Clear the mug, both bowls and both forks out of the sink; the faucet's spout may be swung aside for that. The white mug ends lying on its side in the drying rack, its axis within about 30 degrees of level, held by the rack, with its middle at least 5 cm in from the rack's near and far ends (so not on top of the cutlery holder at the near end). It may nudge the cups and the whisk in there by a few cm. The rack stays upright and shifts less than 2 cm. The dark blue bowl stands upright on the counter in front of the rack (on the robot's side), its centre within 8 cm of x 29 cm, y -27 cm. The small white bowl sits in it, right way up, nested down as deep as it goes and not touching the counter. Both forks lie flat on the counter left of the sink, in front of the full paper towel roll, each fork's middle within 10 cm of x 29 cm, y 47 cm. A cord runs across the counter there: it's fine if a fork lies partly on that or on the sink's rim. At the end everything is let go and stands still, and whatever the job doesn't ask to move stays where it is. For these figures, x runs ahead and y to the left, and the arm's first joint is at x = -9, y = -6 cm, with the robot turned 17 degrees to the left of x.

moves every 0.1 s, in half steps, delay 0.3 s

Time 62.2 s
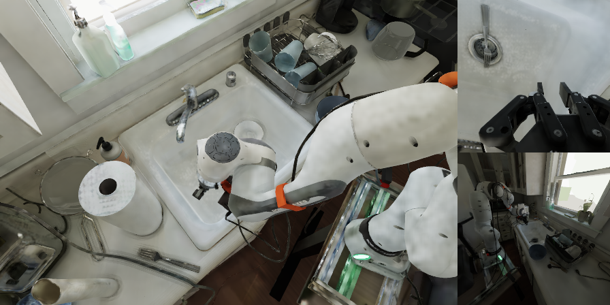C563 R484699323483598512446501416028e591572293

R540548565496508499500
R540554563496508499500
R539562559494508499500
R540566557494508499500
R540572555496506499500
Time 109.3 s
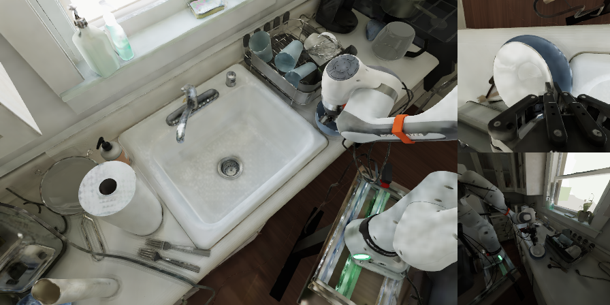C563 R596688382533591526432542440004e635567283

R499532498
R500530498503502505497
R500528498
R500522498
R499516498
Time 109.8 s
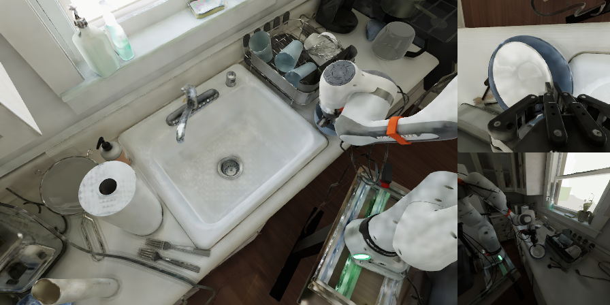C563 R596692382534591526432542440004e632567285

R499512498
R499508498
R501506496
R501504496
R499502496
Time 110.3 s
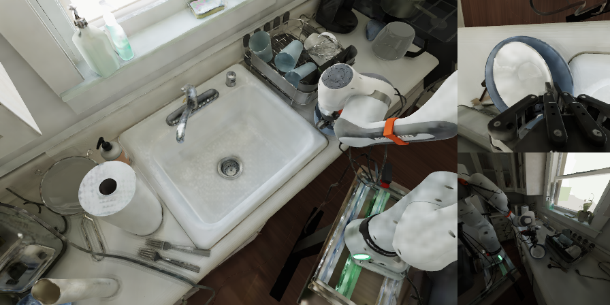C563 R596694382533591526431542441004e631566287

R499498496
R499496498
R499496498
R499496498
R499496498
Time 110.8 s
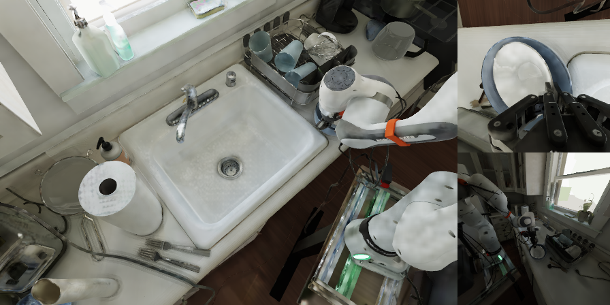C563 R596695382532591527430541442004e631566287

hold
hold
hold
R502500500499500498514
R502500500499500498513
R502500500499500498512
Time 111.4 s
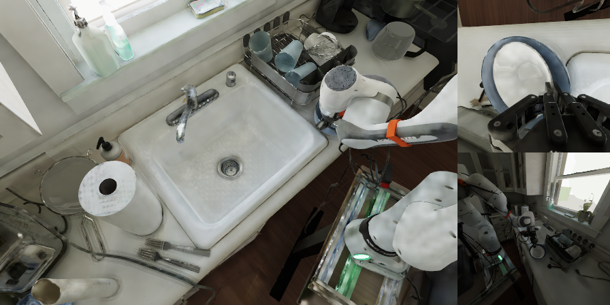C563 R596695382531591527430541442004e632566286

hold
hold
hold
hold
hold
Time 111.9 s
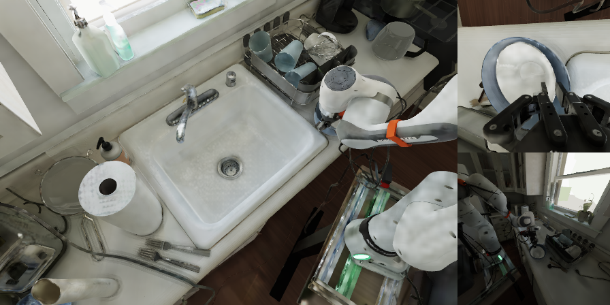C563 R596695382532591527430541441017e632567286

hold
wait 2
R494458499
R489414495
R468380496493500504500
R449362498487500509500
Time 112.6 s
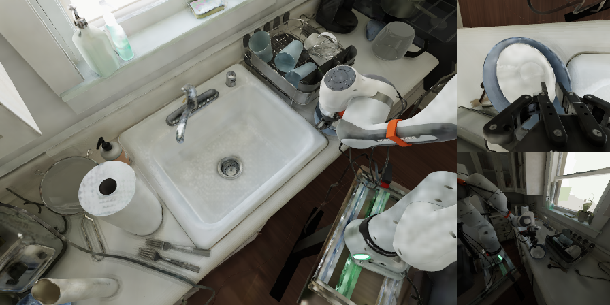C563 R596694382533591527430542442017e633567285

R423370504475500517500
R405386512466500521500
R390402523459502523500
R383414534456502522500
R380420545454502520500
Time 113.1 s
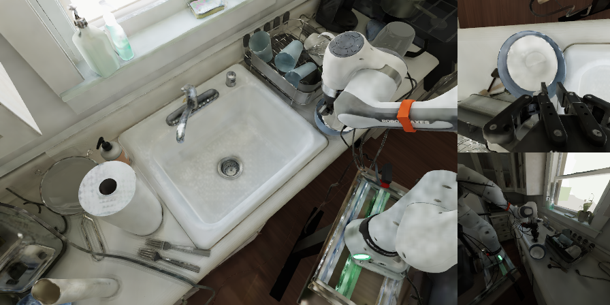C563 R589674382529594519428534440017e637567282

R379424551453502517500
R411450547467502511500
R445476540481500504500
R475498529492500498500
R490504516
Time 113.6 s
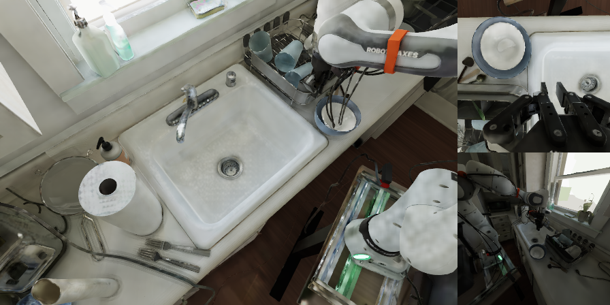C563 R568654385511599490424502436017e626567292

R496502509
R497500505
R497500505
R497502503
R500504502
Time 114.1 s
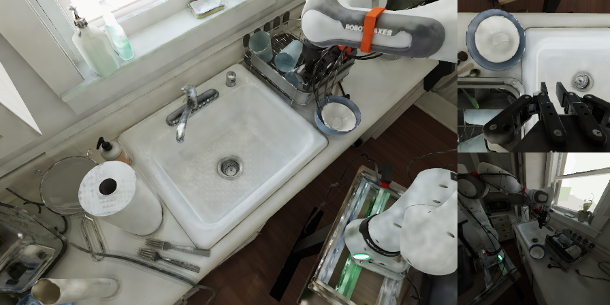C563 R565654388512598487424501435017e618567297

R500504502
hold
hold
hold
R500498500500500502540
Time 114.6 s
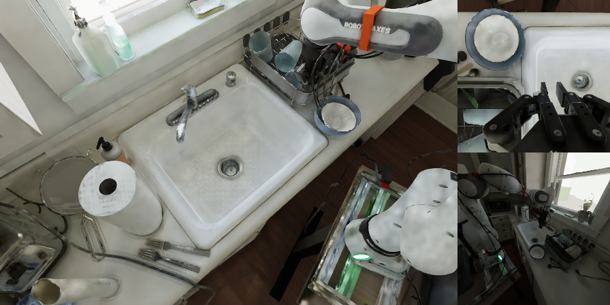C563 R564654389512598486424501435017e618567297

R500500500500500502540
R502500500500500500540
R502500500500500500540
R502500500500500500540
R502500500500500500538
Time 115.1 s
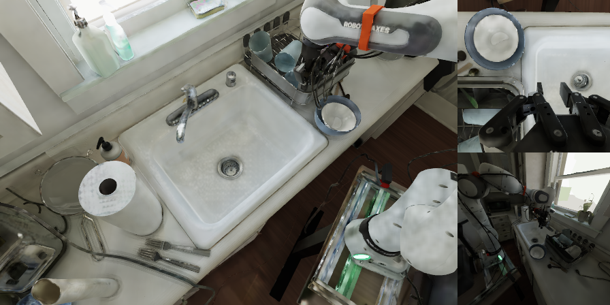C563 R564654389512598486424500435038e617567297

R502500500500500500529
R500500500500500500519
R500500500500500500510
hold
hold
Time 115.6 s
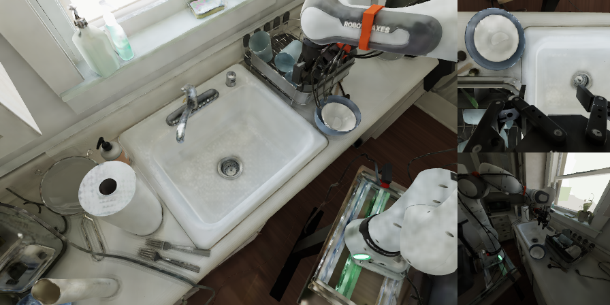C563 R564654389512598486424500435080e617567297

hold
hold
hold
hold
hold
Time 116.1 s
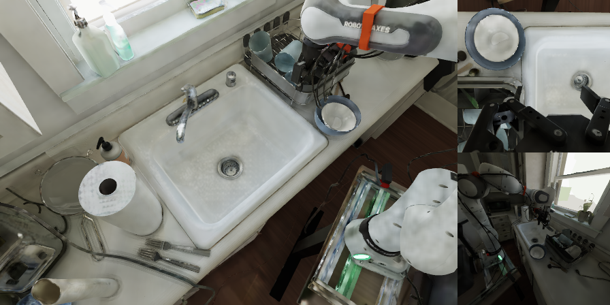C563 R564654389512598486424500436085e617567297

hold
hold
hold
hold
hold
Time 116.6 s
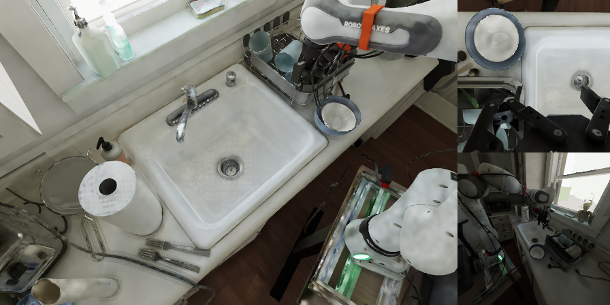C563 R564654389512598486424500436085e617567297

hold
hold
hold
hold
hold
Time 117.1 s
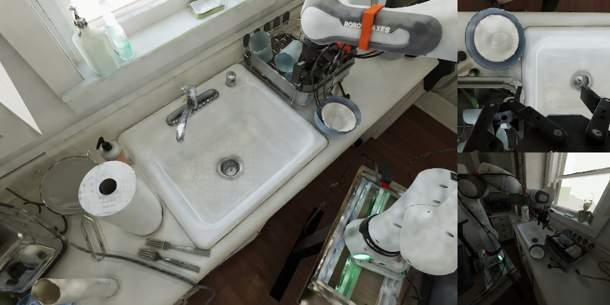C563 R564654389512598486424500436085e617567297

done
